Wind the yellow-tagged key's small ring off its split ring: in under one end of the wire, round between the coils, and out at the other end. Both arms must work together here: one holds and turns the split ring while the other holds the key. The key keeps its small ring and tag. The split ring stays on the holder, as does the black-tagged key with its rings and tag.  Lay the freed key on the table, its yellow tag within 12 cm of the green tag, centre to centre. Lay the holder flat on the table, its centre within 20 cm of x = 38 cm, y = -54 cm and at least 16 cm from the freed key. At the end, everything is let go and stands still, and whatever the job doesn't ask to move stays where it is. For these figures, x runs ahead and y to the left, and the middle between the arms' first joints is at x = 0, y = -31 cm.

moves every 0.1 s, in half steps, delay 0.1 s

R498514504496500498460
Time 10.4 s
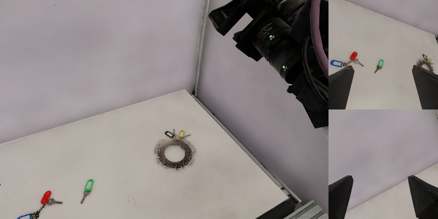C542 R535545369476485596577558529087 L410604300474520594580450533087

R494526506493502496460
R489552512484504492460
R484570517479504489471
R483584520475506487476
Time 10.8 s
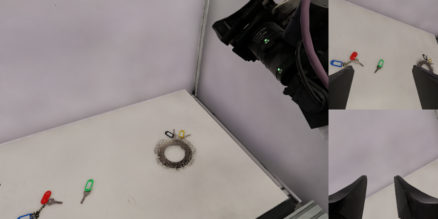C542 R533549370475489596578557526037 L410604300474520594580450533087

R485594524472508485489
R489588521474510484500
R489586521474510484500
R489590521474510486500
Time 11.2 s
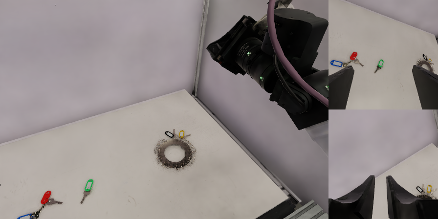C542 R530564373477506597583554516019 L410604300474520594580450533087

R489588521474510486500
R491586518475510487500
R491584518475510487500
R491580518477510488500
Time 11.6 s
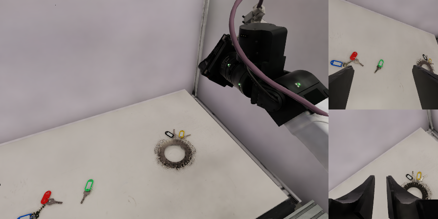C542 R527578377481521596587548506019 L410604300474520594580450533087

R490586519475510487500
R490588519474510486500
R491582518474510489500
R490584519474510489500
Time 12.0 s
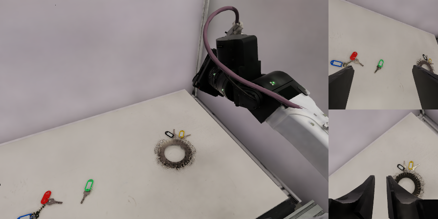C542 R525589380486533593590543499019 L410604300474520594580450533087

R489588517474510486500
R490584515475510487500
R490586515475510487500
R492588516475510487500
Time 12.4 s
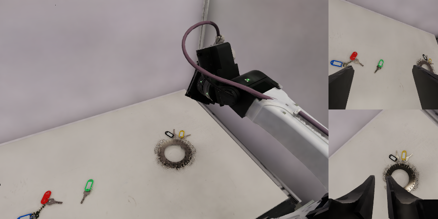C542 R522604383491548587593535490019 L410604300474520594580450533087

R494582515475510487500
R494586515476510485500
R494588515474510484500
R494578515478510486500
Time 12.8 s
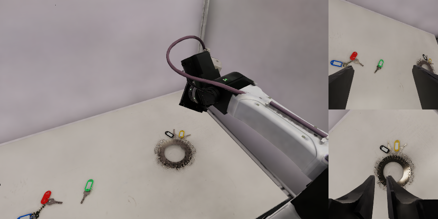C542 R521617386497559581595527484019 L410604300474520594580450533087

R494578515476510485500
R493576517478512486500
R493564517480512487500
R491560520482512488500
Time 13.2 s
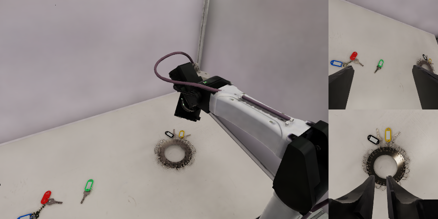C542 R519635388506573569596515477019 L410604300474520594580450533087

R493556521482510488500
R493552521484510487500
R496558520484510487500
R498560521484510487500
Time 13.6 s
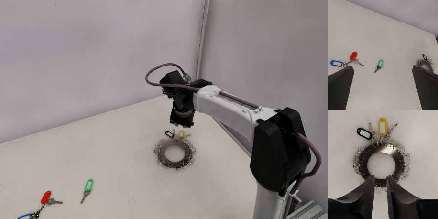C542 R517648390512580559596505473019 L410604300474520594580450533087

R500554521488510489500
R502532517493508492500
R503522515497506496500
R502512517503506499500
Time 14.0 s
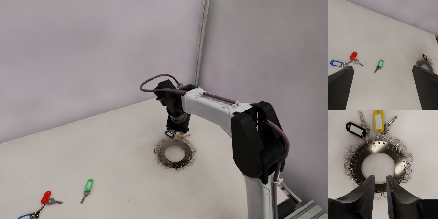C542 R516658391517584552596498471019 L410604300474520594580450533087

R500512521506504501500
R500518521506504501500
R501520519504504500500
R506522514
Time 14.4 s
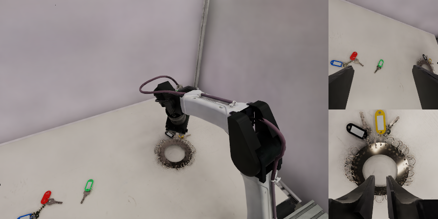C542 R515660393516583553596499471019 L410604300474520594580450533087

R508524515
R509522514
R510522512
R511520513
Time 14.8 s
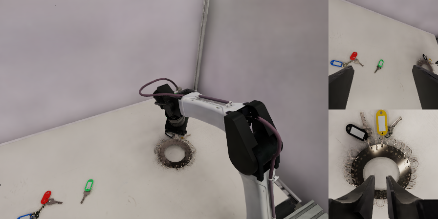C542 R515663394517583553596499471019 L410604300474520594580450533087

R510514510
R510508510
R510504510
R511504508
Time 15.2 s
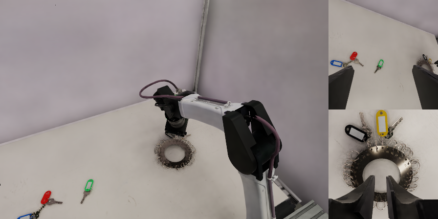C542 R515664394517583553596499471019 L410604300474520594580450533087

R511504508
R511504506
R507504504
R504502502
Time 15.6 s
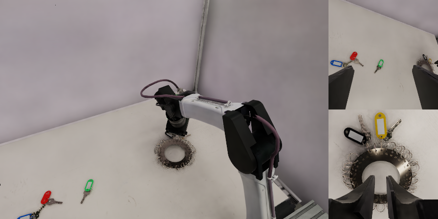C542 R516665395517583553595499470019 L410604300474520594580450533087

hold
hold
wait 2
R503504499493500501500
R502510496482500504500
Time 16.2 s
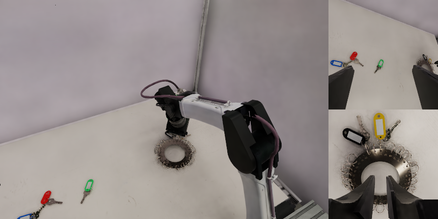C542 R516665395518583553595499470019 L410604300474520594580450533087

R505514503471500507500
R502512508461498513500
R501506512457498518500
R499506506452496518500
